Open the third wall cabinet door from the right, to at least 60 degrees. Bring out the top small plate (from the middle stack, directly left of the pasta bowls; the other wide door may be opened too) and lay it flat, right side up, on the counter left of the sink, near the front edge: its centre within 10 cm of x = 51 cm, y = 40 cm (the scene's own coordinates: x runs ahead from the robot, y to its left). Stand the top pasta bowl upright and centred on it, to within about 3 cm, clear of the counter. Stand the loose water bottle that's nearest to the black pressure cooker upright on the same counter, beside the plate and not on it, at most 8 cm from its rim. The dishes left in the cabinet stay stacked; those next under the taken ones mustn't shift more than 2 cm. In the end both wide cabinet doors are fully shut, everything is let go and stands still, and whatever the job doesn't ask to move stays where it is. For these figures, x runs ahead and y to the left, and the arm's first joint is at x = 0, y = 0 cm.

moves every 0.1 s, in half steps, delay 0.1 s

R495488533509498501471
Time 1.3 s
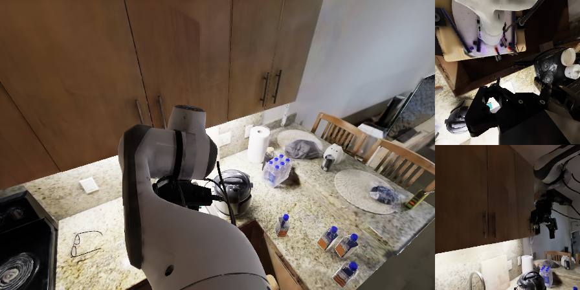C537 R468638336478594476405473483087e507575237

R490474564520496502472
R482454612533494505475
R478438645543492504485
R475430665547490504495
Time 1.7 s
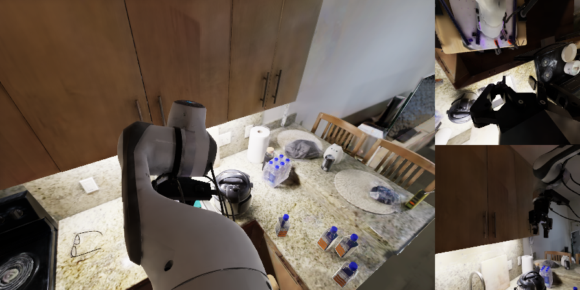C537 R466634347475596488406473479060e507574239

R474428673549490502500
R475428677549488502500
R477428679549488502500
R477428679550488499500
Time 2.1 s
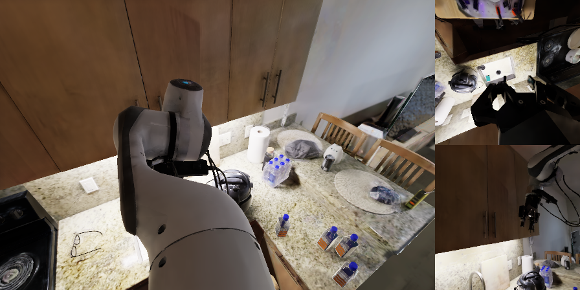C537 R461623375472595515408478468060e505570248

R479426678551488501500
R479426678551488501500
R479426678551488501500
R477426679551490501500
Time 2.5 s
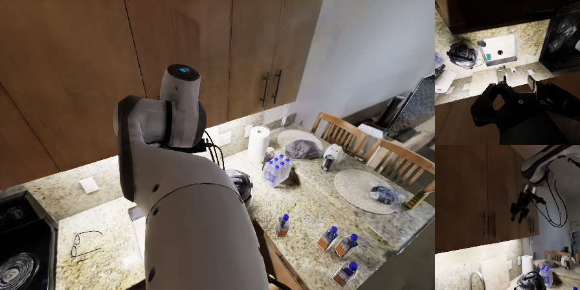C537 R458614396470588535409485460060e503567256

R473426678549490504500
R470426675547488504500
R469426673547488504500
R475436650541490504500
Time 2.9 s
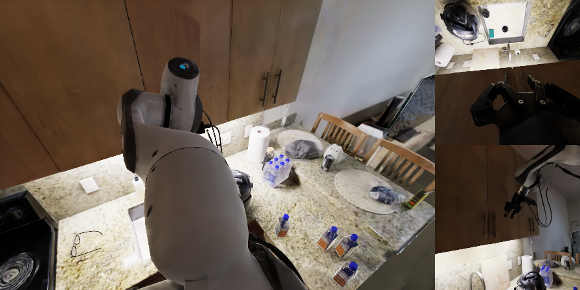C537 R455604420466577555411494454060e500564268

R478446626535492504500
R484462584523494501500
R491472551515496500500
R494478527508496500500
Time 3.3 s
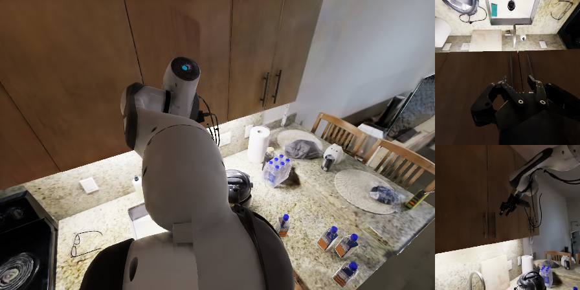C537 R452600434465569563412499452060e496563277

R496480516505496503500
R497482511505496503500
R497484509
R497490509
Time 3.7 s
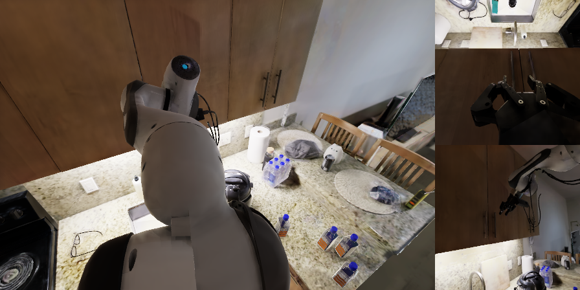C537 R452598435463568564413499451060e496563278

R496494507
R497498505
hold
hold
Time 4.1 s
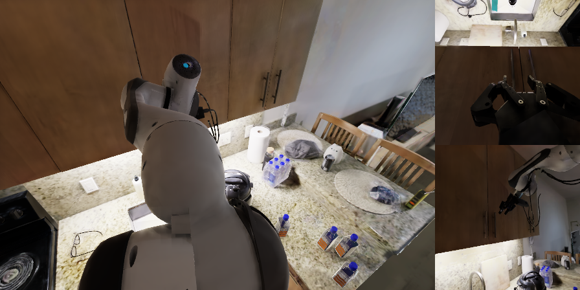C537 R452597436463567564413500450060e496563279

hold
hold
hold
R490518516498500499480
R481536533497500497480
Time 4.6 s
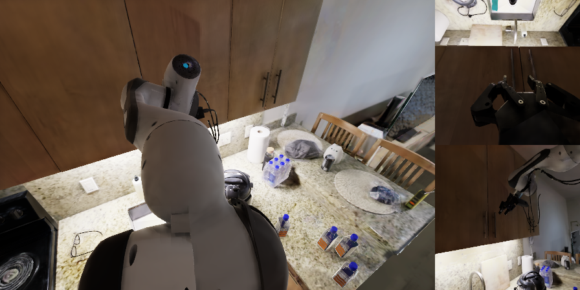C537 R452597436463567564413500450057e495563280

R472554552495500497483
R464564567494502495493
R462568574494502495500
R461568579494502495500
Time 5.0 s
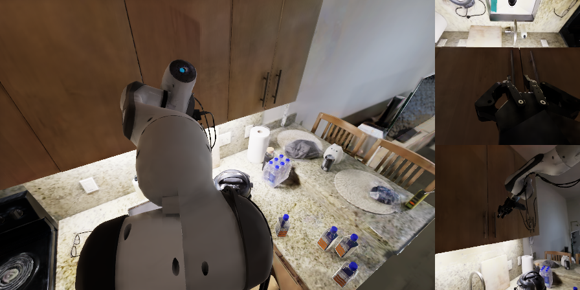C537 R446607444464570562413499450040e490564288

R466560573494500495500
R469554570494500495500
R482534550
R491516532
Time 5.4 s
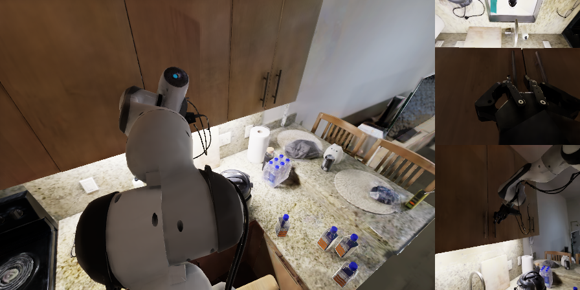C537 R442616453465572560413500450040e484566297

R496502516
R502494506
R502494499
R501498498
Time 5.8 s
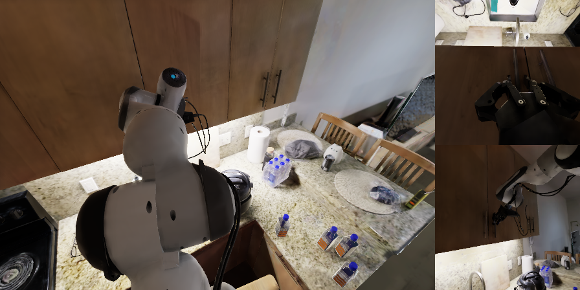C537 R442615455466572561413500450040e483567299

hold
R501502496
R501502496
R501502496
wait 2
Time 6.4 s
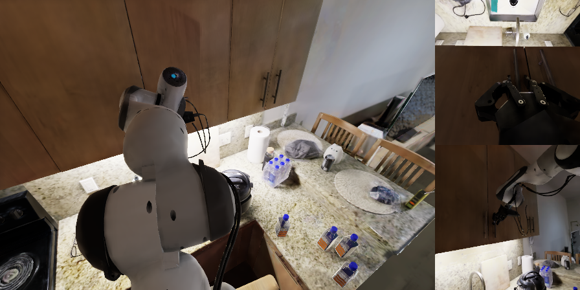C537 R442616454465572560413500450040e483567299

hold
R502500499500500500461
R502500499500500500461
R502500499500500500464
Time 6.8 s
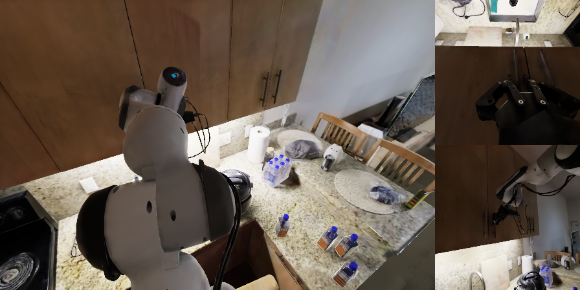C537 R442616454465572560413500450026e483567299

R500500500500500500474
R500500500500500500484
R502500501500500500487
R502500501500500500487
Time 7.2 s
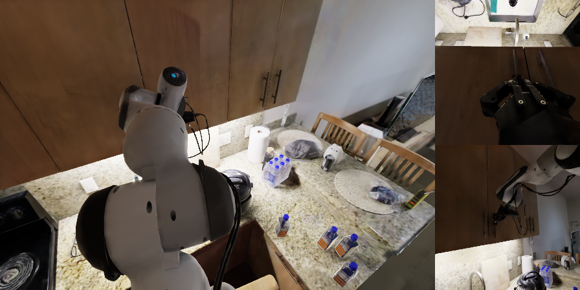C537 R441616454465572560414499450013e483566299

R502500501500500500487
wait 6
R516500483500492500490
R529500464500484500490
R553500435500476500490
R579500409499472498490
R609500385501472498490
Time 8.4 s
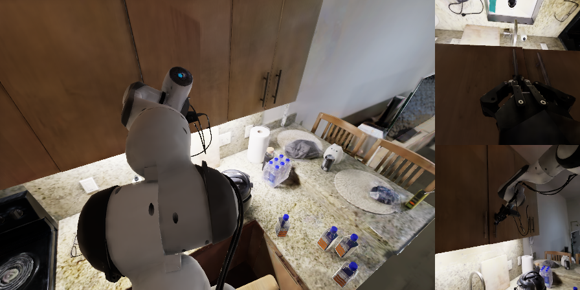C537 R444616450459572556419499442013e486566296

R635500368502472499490
R658500368502474499490
R674500371502478501490
R684500385502482501490
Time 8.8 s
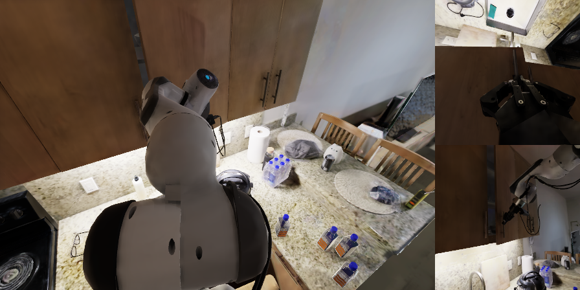C537 R463616432450573546432499427013e495564284

R689500400504486501490
R690500418504488501490
R691500435504488501490
R690500452504490499490
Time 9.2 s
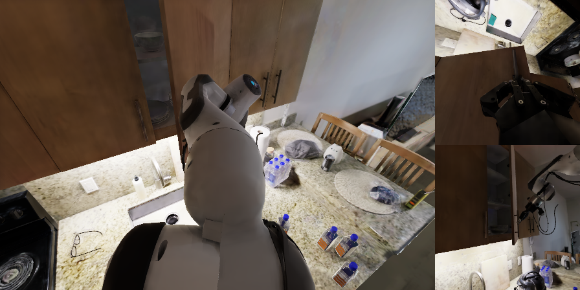C537 R488615420444572541440499420013e503564276

R689500467501490498490
R688500484499490498490
R684500498499488496490
R680500514496486495490
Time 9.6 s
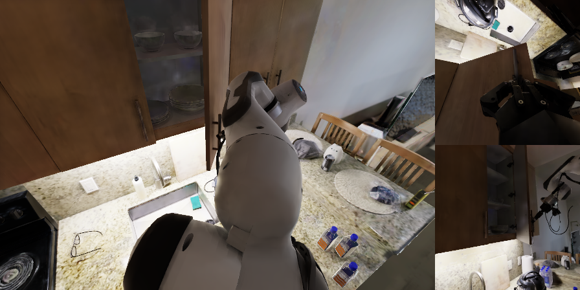C537 R511615416440569540445500416013e504565281

R679502524496486493490
R668502536493488492490
R658502544492490488490
R633502545491492486490
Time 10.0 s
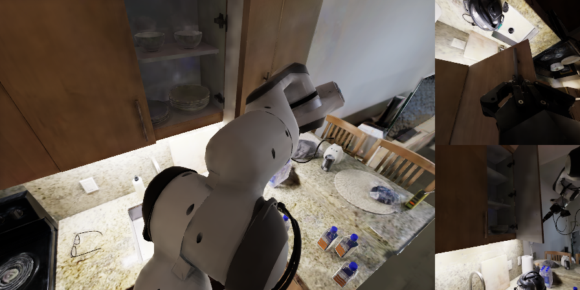C537 R534615418434567535453500412013e501569304

R614504544491496486490
R578504537492500488490
R551504528493504490490
R530504522493506492490
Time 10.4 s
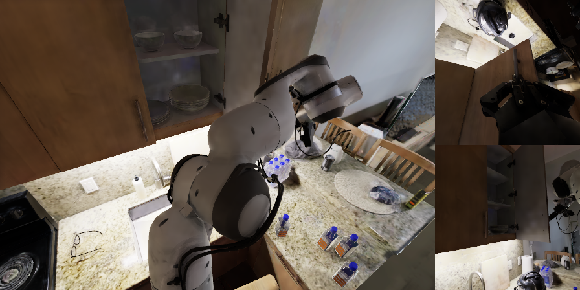C537 R544615421435569532457501410013e502575318

R518504518494506494490
R513504515494506495490
R511504515495506497490
R509504514495506497490
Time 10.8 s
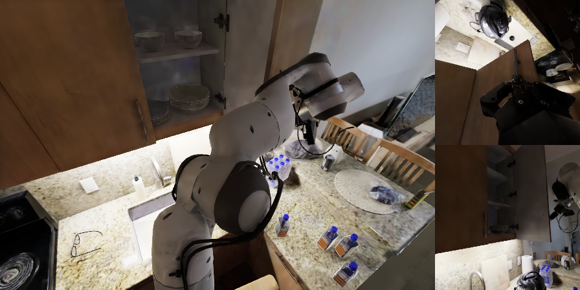C537 R546615422437571531457501410013e503577320

R506504513496506499490
R502504512498506499490
R497504511
R497504509
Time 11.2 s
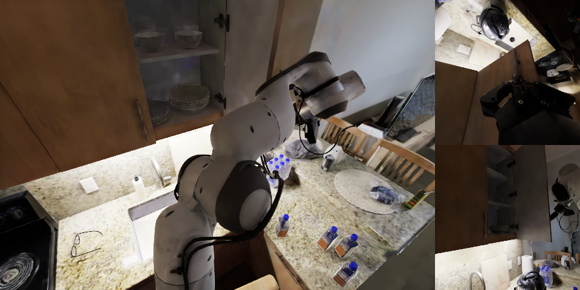C537 R547615422438572531456500410013e504577321

R495504510
R495504510
R495504510
R495504510
R495504510
R495504510
R495504510
R495504510500502500515
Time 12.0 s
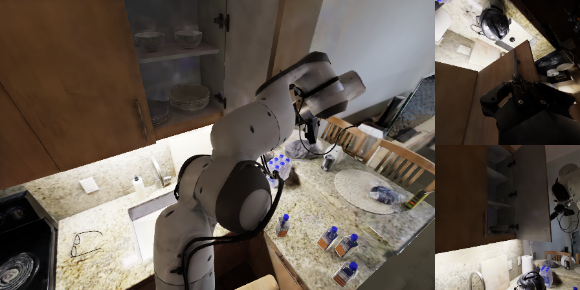C537 R547615422438572531455500411013e504578321

R495504510500502500515
R495504510500502500515
R497504503500502500506
R499502496
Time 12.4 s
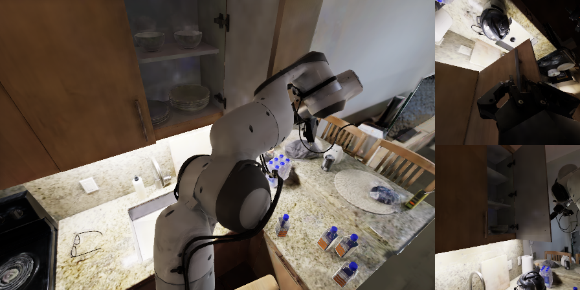C537 R546616424439572531454500411028e504578321

R500500494
R500498492
R500498492
R500498492
R498498492
R498498492
R496500493
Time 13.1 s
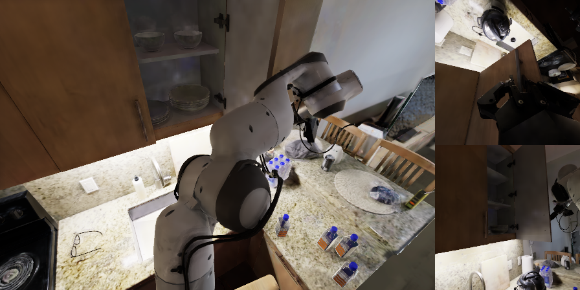C537 R547615424439572532454500411028e504578321

R494500495
R524500482
R553502469
R552498417495516510500
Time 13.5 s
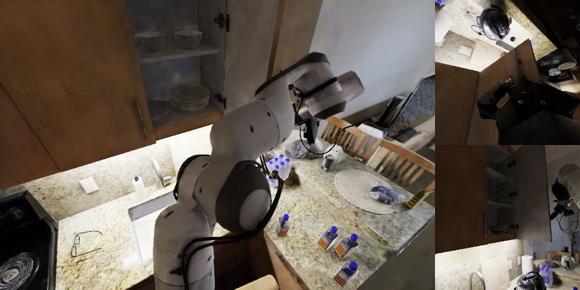C537 R550615422439572533452500412028e504576318

R537494367489532520500
R473486345481544535500
R424476356482546543500
R398476391488534541500
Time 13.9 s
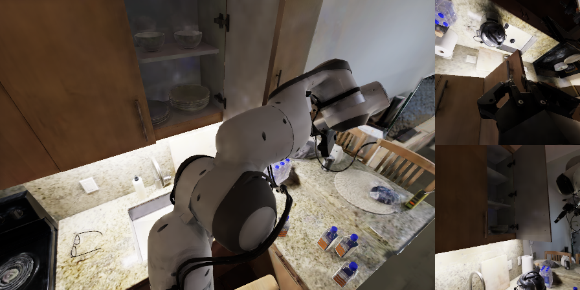C537 R555616405440570539436488424028e504571304

R352468426489536545500
R327456447486542548500
R304454474481550546500
R295452492476554543500
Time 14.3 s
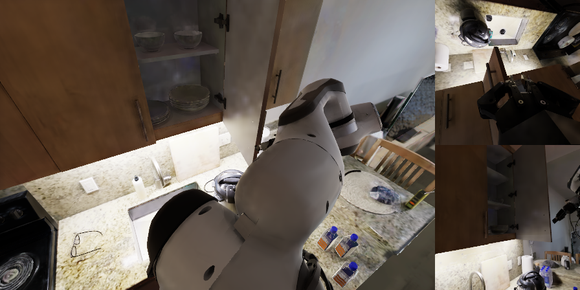C537 R528613400433558547427461444028e506566271

R309464517472556538500
R325478537467558535500
R345488567466558533500
R359494592464556534500
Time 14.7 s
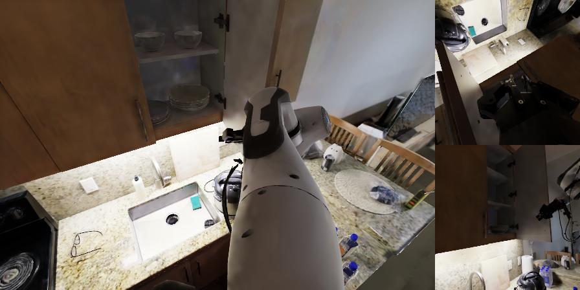C537 R498609406436554555425441471028e504567258

R376498613462552535500
R384500634462550535500
R395500656462546535500
R398498673464544534500
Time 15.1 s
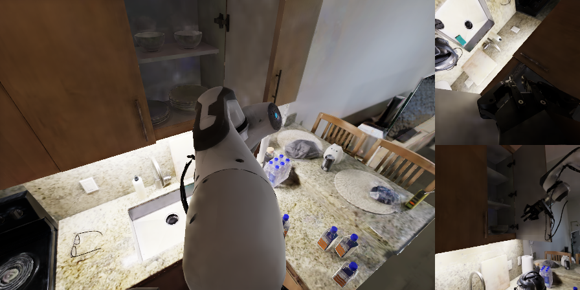C537 R479609418440553559432427497028e500565264

R406494690464542534500
R410496703465540536500
R418496709467538535500
R425498711471536534500
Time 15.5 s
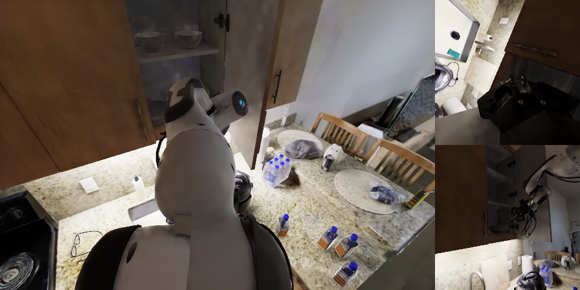C537 R462610442442554561450417526028e492564285

R441498690475530529500
R454498665480524523500
R476496620488516516500
R492492582495510510500
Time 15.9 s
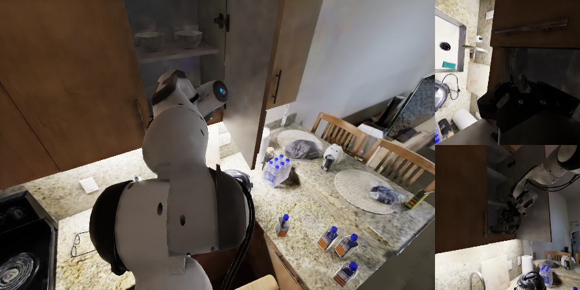C537 R454611460444554562462416539028e486567301

R502488554498506507500
R507486536
R509488529
R508492527
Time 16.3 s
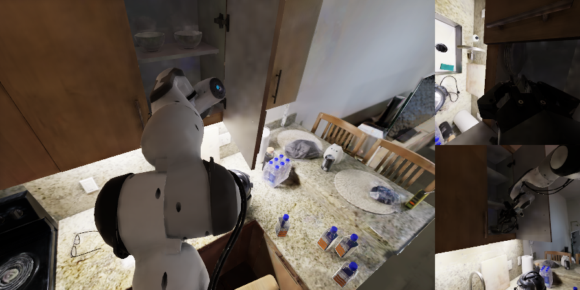C537 R453610463444553563464416540028e485568305

R508498525
R506500519
R501502510
R497500503
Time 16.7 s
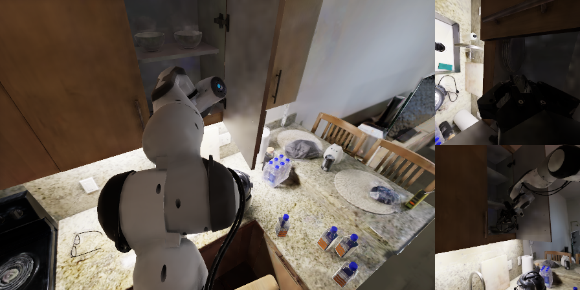C537 R455610467444553564465415540028e484569307

R495498497
R496496493
R498498492
R500498494
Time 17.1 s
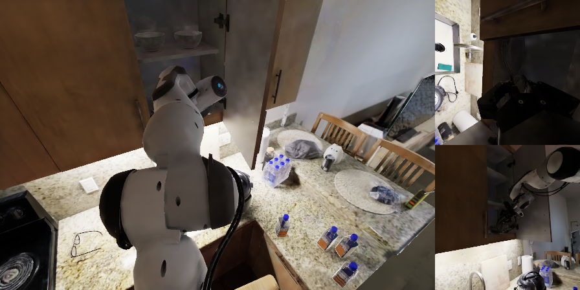C537 R454610467444553563465415540028e484570308

R500500494
R500500494
R500500494
R500500494
R500500494
R478502511502492499500
R454504527502484501500
R430506551502476501500
R415508576504472501500
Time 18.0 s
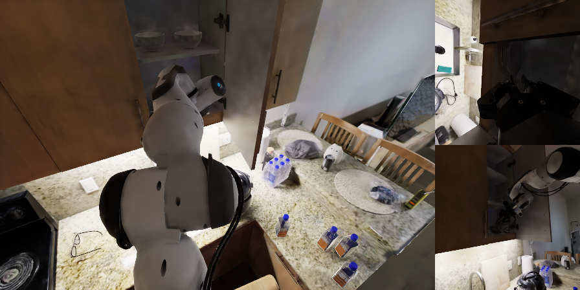C537 R449609466439552559465415539028e483571311

R409514593506468500500
R405518605508468500500
R417528599508472500500
R428536591508476498500
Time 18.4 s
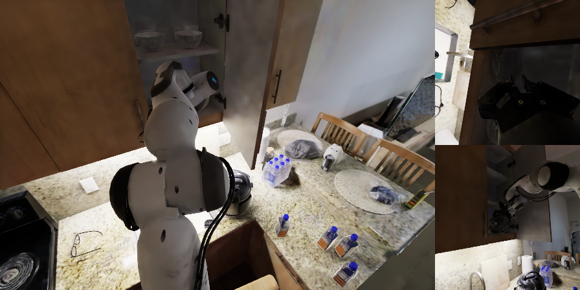C537 R434611476429551549461414532028e481579324

R452544569508482498500
R470546551508488498500
R483544534506494498500
R491542524506496498500
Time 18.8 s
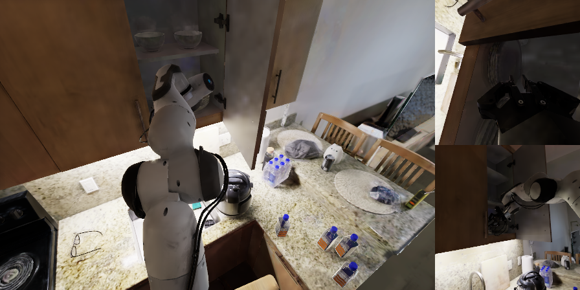C537 R430617482427551546459414530028e479586332

R491540517506496498500
R492542515506498498500
R500536513506498498500
R509528510506500498500
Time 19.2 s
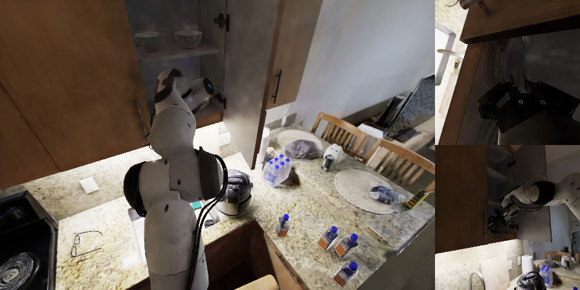C537 R429622483426550545459414529028e479588334

R516520505505500496500
R521514502505500496500
R523514499
R524514495
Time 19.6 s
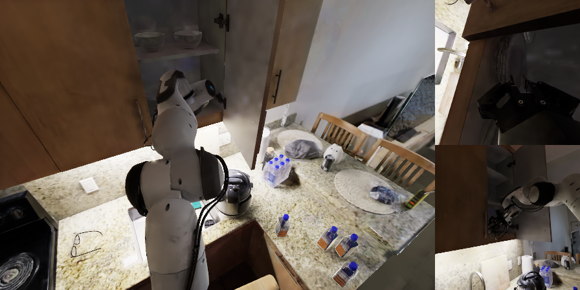C537 R432622483426550546459413528028e480588334

R525514492
R524516489
R517518486
R510518486
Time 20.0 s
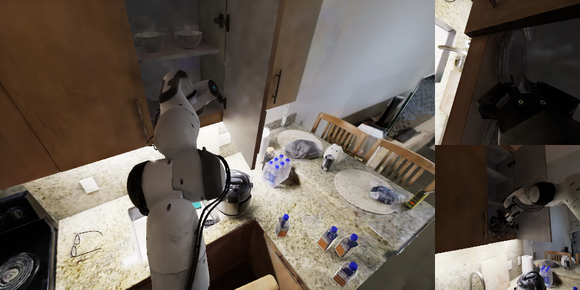C537 R435622484427549547459413528027e481587334

R505496488
R502476487
R508472464505504503500
R512474444509510508500
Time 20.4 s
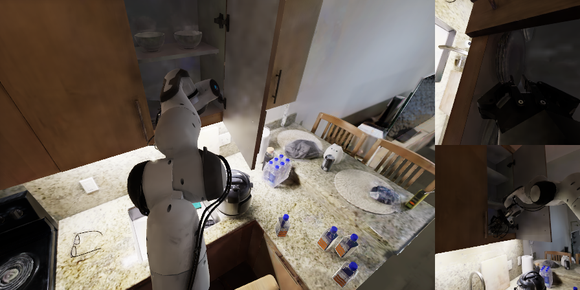C537 R436618482426548547461412527027e481584331

R518490421512516513500
R521506404515520514500
R517532407514518510500
R513552414511516507500
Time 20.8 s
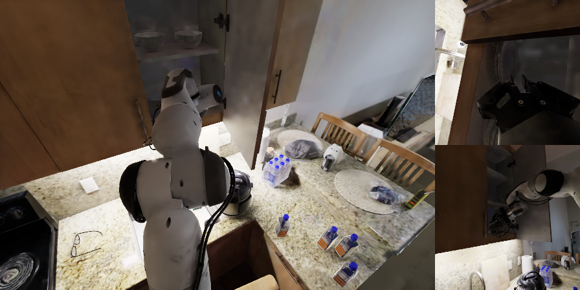C537 R437615475425538555471407524027e482578323

R506568439506510500500
R501574462503508497500
R500558481503506495500
R501538491502506493500
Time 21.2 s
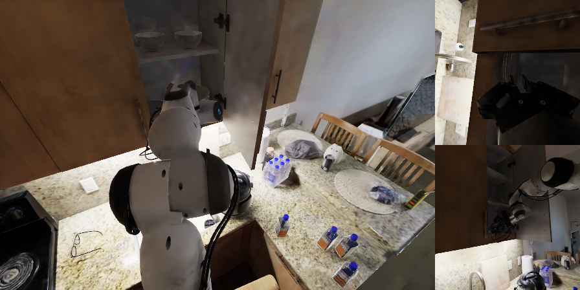C537 R437623468425535557475406524027e483574317

R503522495502506493500
R503514497504504493500
R505512496505504494500
R505512496503504495500
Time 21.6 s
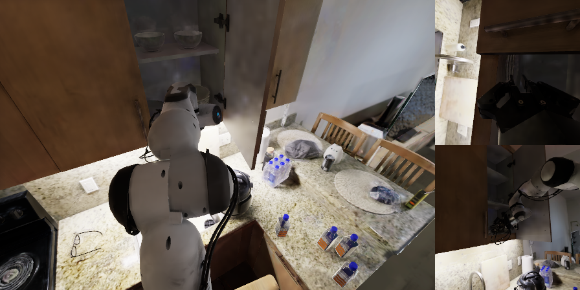C537 R437624468426535558474406523027e483574316

R503510497503504495500
R503506497
hold
hold
